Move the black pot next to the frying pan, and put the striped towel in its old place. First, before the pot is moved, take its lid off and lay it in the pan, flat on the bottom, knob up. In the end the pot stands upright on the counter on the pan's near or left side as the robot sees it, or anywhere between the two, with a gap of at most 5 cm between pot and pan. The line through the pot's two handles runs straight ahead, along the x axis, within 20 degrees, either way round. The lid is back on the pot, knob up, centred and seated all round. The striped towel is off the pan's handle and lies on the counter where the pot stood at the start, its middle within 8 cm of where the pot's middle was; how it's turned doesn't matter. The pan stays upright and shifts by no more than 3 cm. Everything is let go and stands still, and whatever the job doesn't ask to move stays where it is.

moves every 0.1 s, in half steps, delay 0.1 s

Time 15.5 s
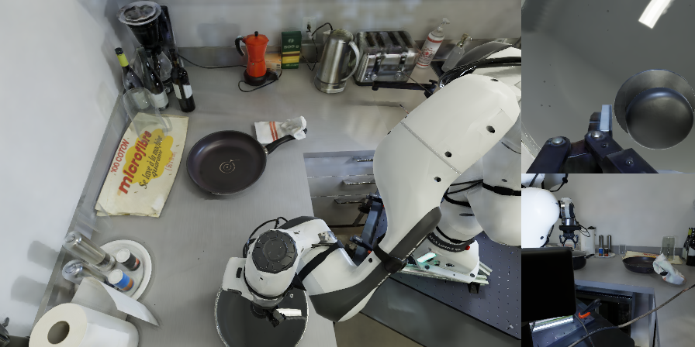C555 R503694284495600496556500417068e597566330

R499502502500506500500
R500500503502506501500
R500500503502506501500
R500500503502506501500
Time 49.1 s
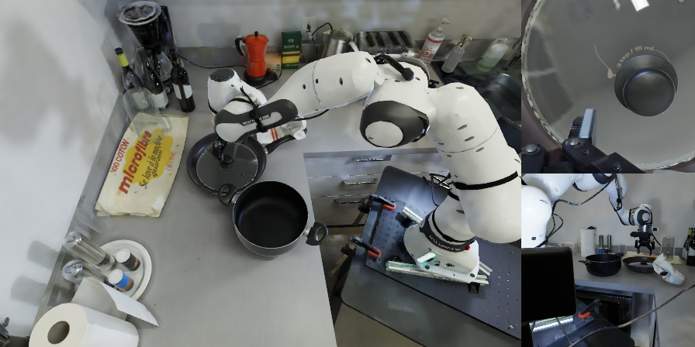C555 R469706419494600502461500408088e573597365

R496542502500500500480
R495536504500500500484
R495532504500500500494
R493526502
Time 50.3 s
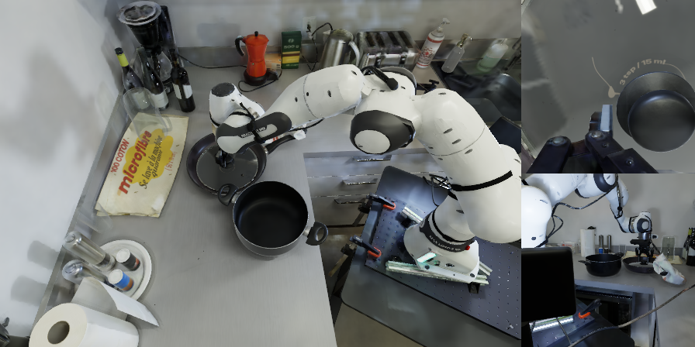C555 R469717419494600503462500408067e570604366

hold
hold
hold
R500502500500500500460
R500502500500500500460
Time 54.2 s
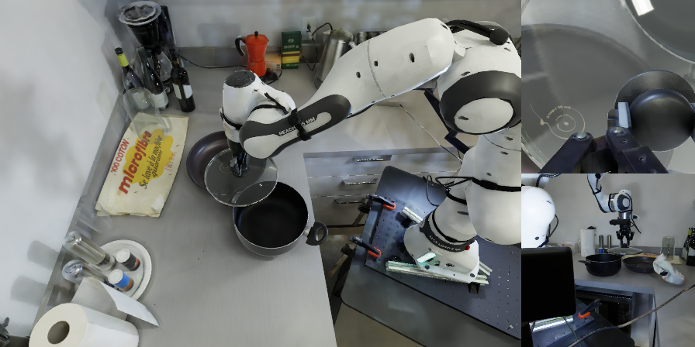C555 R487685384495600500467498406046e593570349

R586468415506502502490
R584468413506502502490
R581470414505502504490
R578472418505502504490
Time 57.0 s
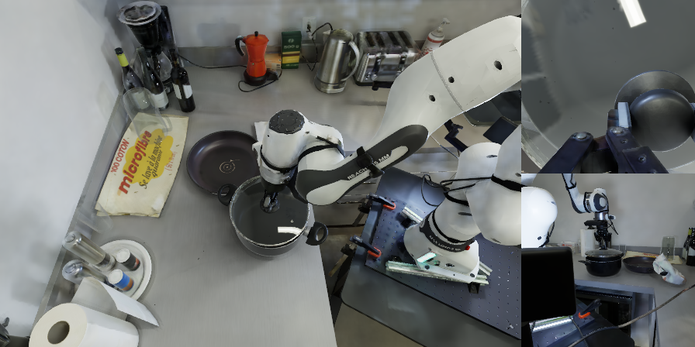C555 R509686354493600502468500405046e613559340

hold
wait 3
R499516502
R499526502
R502534501
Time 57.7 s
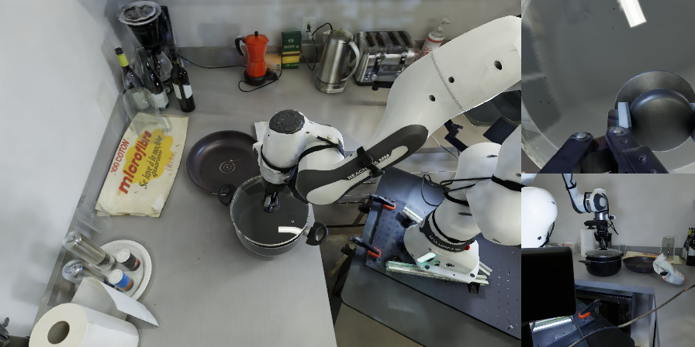C555 R510687354494600502468500405046e613559340

R499532502
R494530501
R490528503
R489526501
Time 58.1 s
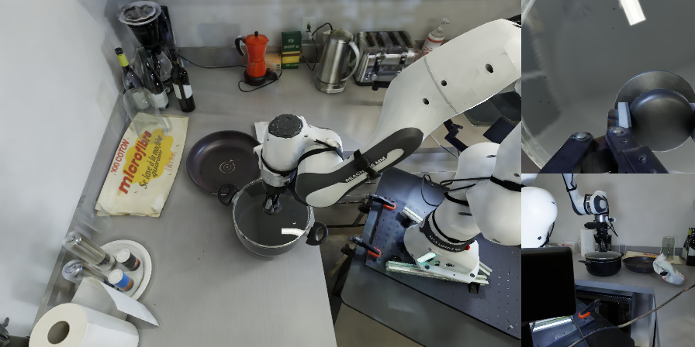C555 R511690354496600502468501405046e611560340

R490526503
R490528503
R492528501
R492522501
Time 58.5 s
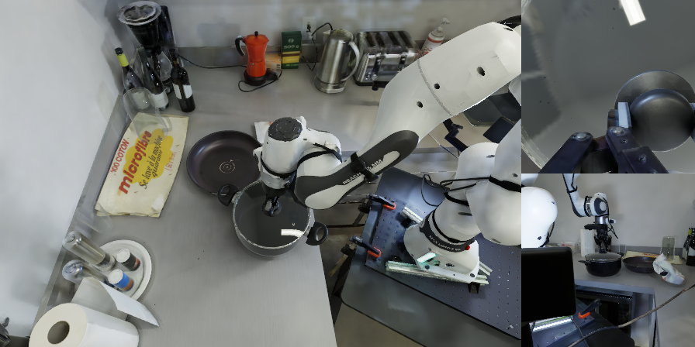C555 R511693354496600502468501405046e610560340

R492516501
R490512503
R492510501
R493510502
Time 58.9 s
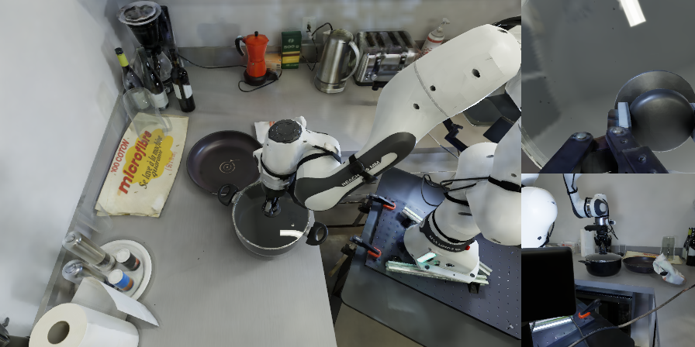C555 R510694355495600502468500405046e609560341

R496510499
R496510499
R498508499
R498508499
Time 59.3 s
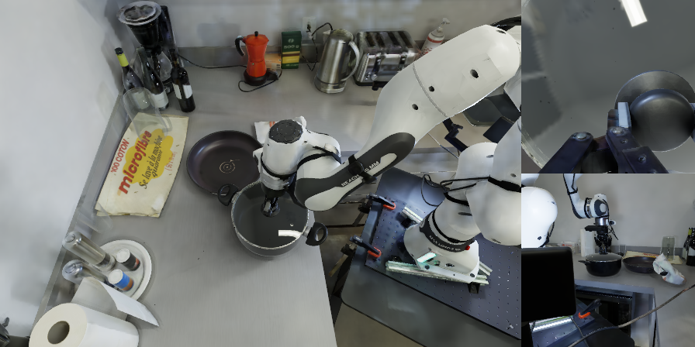C555 R510694355494600502468500405046e609561341

R500508500
R500508500
R501508498500500500515
R501508498500500500515
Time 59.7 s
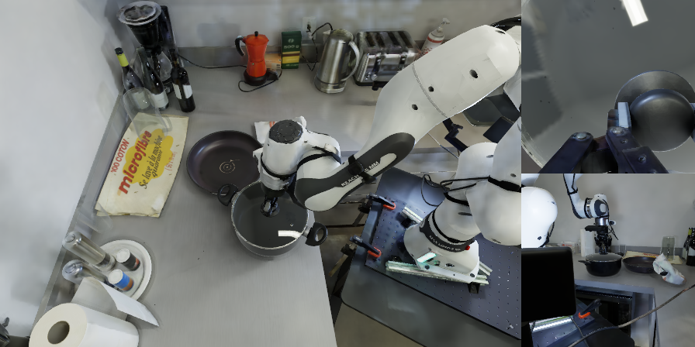C555 R510694355493600502468500405046e608561341

R501508498500502500515
R504506498500502497509
R504500498
R503494500
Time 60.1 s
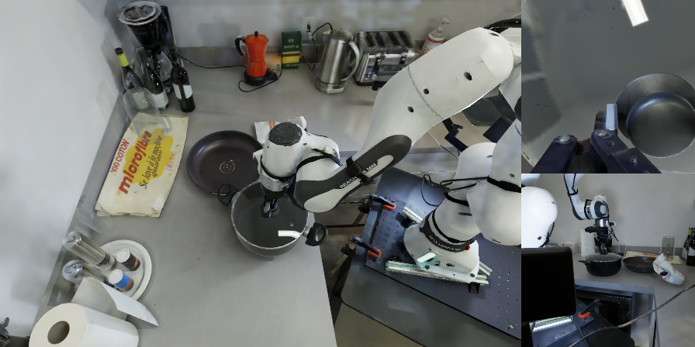C555 R509696355493600502467500405061e607561341

R501492498
R501492498
R501492498
R503492500
R503494500
R506466499
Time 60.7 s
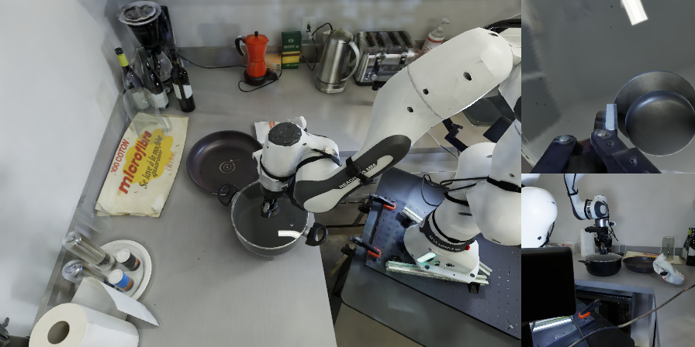C555 R509696355493600502467500406062e607561341

R506438499
R510404523502504497510
R516380548505506496510
R524404574506510495509
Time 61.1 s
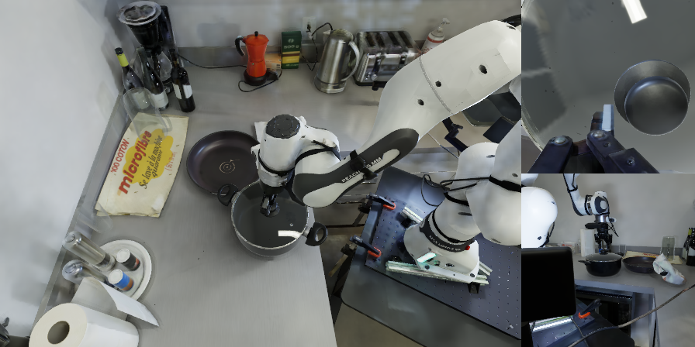C555 R509688356495600503466501406069e611560340

R529436593508514493500
R532470600509516492500
R523494575506512492500
R520502573506512492500
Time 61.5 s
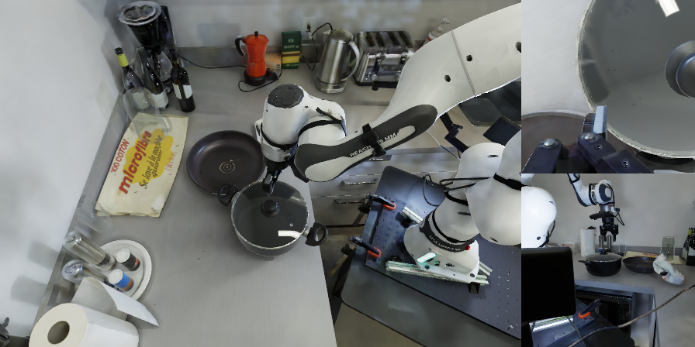C555 R513677368498600508460506408074e618558341

R517504576507512490500
R517504589509514489500
R511508571506512492500
R510510576505512491500
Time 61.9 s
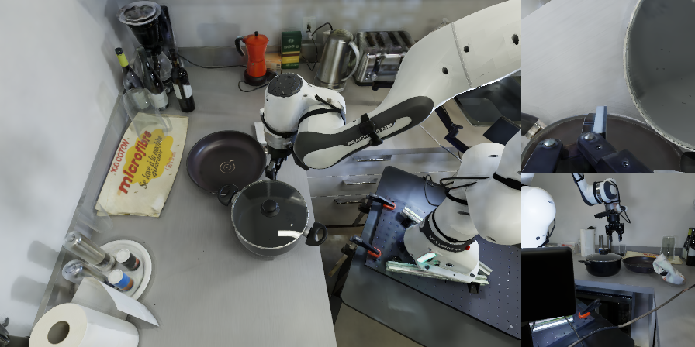C555 R516675379503599512455512412074e618558342

R511512581506512489500
R512512593509514489500
R507512576506512492500
R507512576506512492506
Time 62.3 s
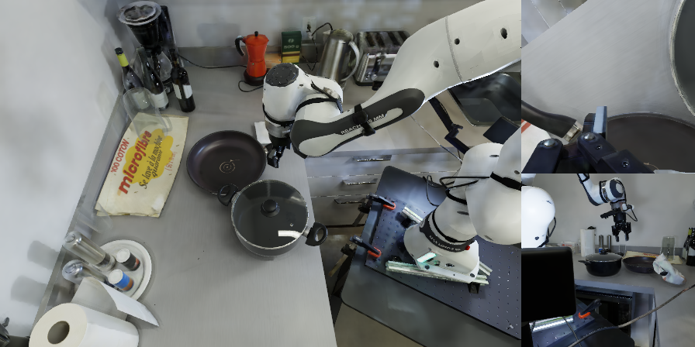C555 R519675391508599515450517415074e616558344

R509512580506512489506
R512510593507514488500
R506512575506510489500
R506512578507512490500
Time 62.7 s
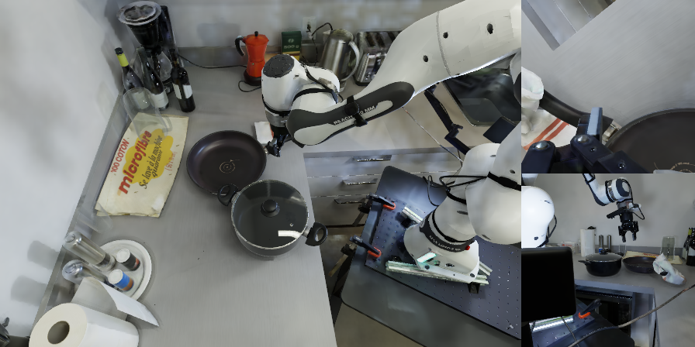C555 R522675402513598518445522420080e614560347

R508514582507512490500
R512514593509514489500
R508514575505510491500
R507514579505512491504
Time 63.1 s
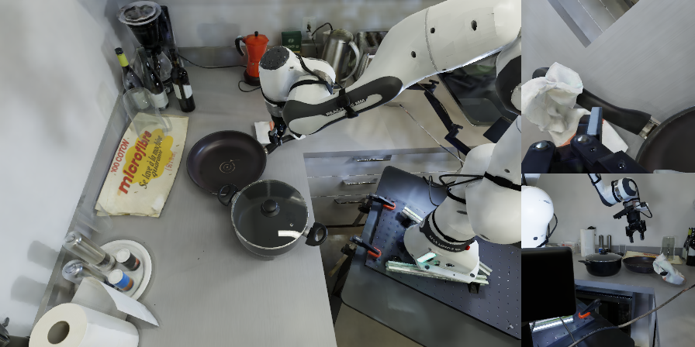C555 R525674414518596521441528424080e610561349

R508514582506512489505
R511512594507514488500
R507514576506510489500
R506516578506510489500
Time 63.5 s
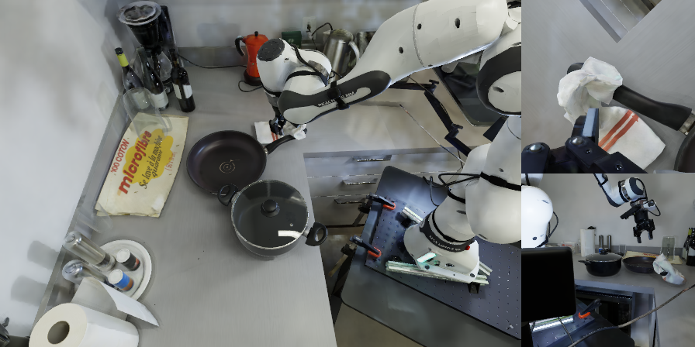C555 R528674425523594523437533430085e607563352

R505516572506510492500
R505514569506510492500
R506514565505508491500
R503514555503506492500
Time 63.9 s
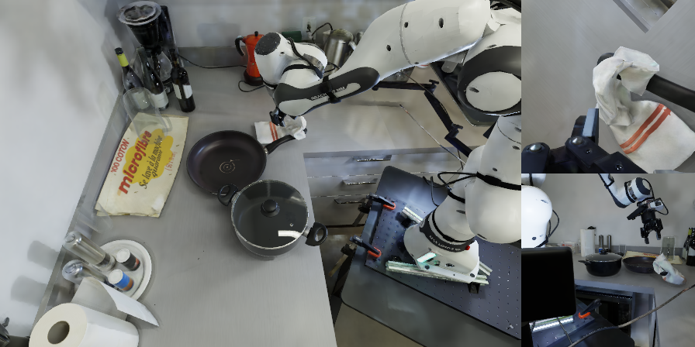C555 R530674435528593525434537435085e603566355

R498516539502504494500
R496516532502502494500
R496516528502502494500
R499516527
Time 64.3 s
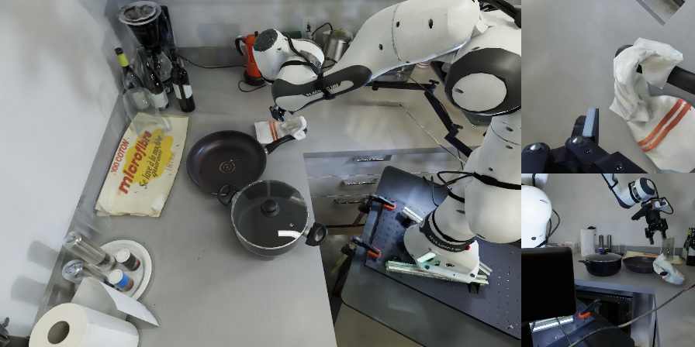C555 R531674441531592526433540437085e600567357

R499516527501502496500
R502516527
R502514527501502496500
R501514526
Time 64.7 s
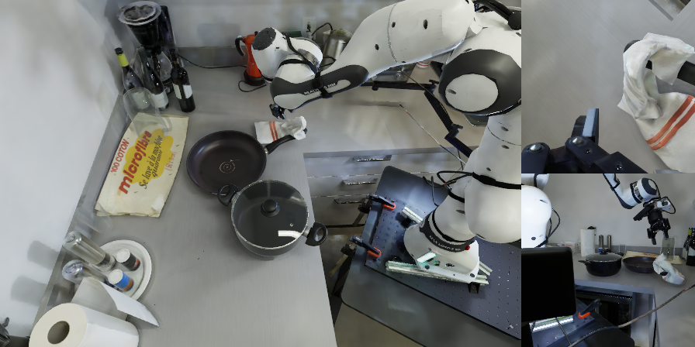C555 R531674444532591526432541439085e599568358

R498516519
R496516512
R495516509
R495516506
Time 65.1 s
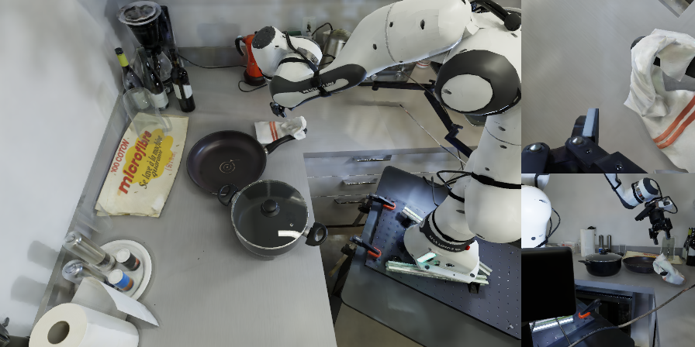C555 R532674445533591527432542440085e598569359

R498516506
R498516506
R498514506
R496510505
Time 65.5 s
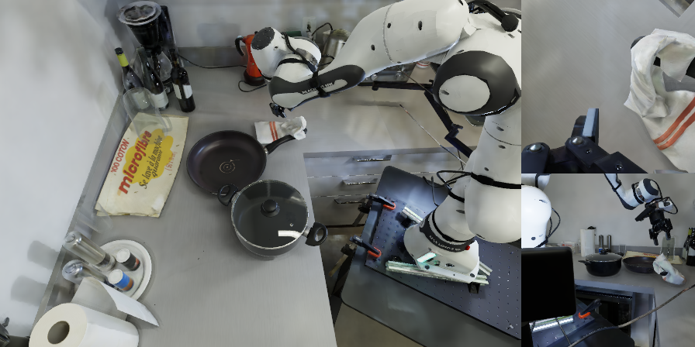C555 R532675446533591527432542440085e598570359

R496506502
hold
hold
hold
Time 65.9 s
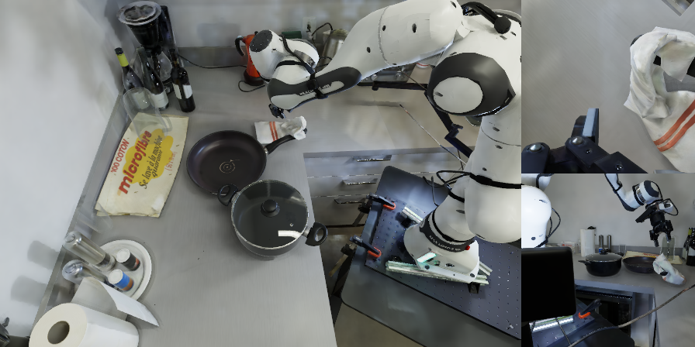C555 R531676447534590527433543440085e596571360

hold
hold
hold
hold
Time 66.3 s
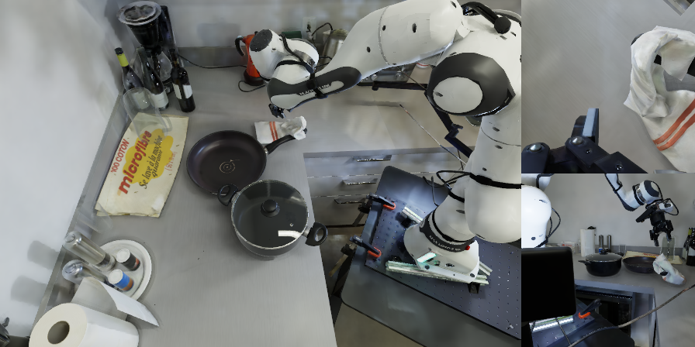C555 R531676447534590527433543439085e596571360

hold
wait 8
R505518506
R509538515
R516564525500498500490
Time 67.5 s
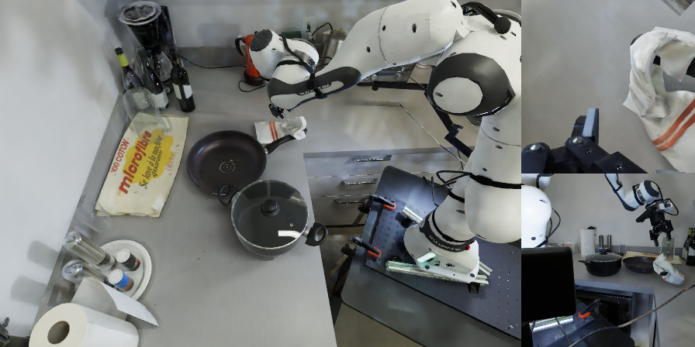C555 R531676447534590526433543439085e596571360

R517580531502496501490
R514586534502496501493
R510572530
R506560528502496501486
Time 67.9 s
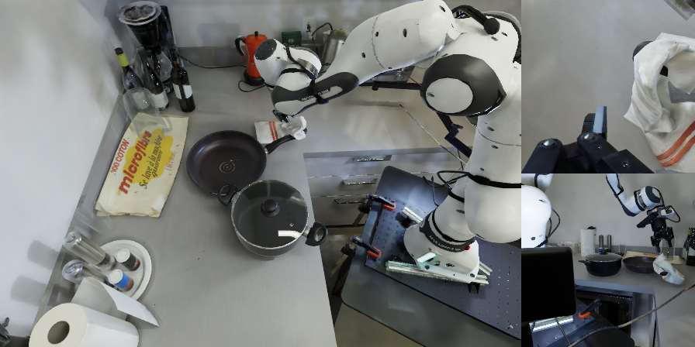C555 R535685449534590526433543439074e595572362

R505548526502496501486
R503542525502496501490
R503538522
R501536521
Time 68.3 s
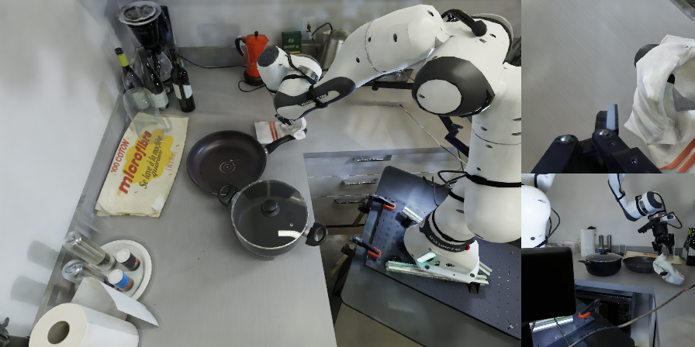C555 R537690451534590525434542438060e593574363

R501532518
R501530518
R501530518
R501532518
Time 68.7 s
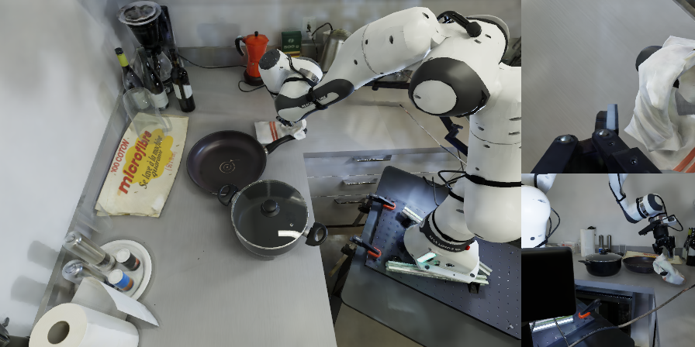C555 R537693451534590525434542438060e592575364

R499528517
R498524516
R496520515
R496516515
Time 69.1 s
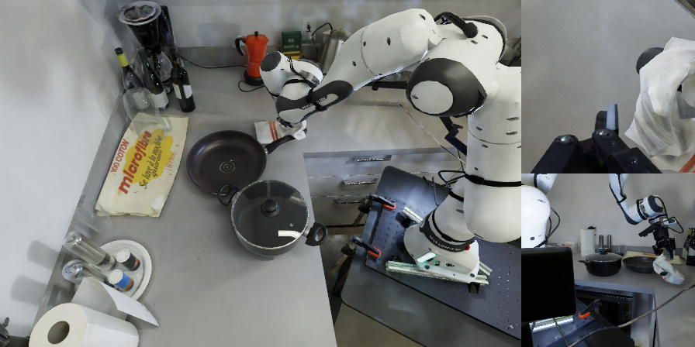C555 R538695452534591525434542438060e592576365

R497514513
R497508510
R497504508
R496498505
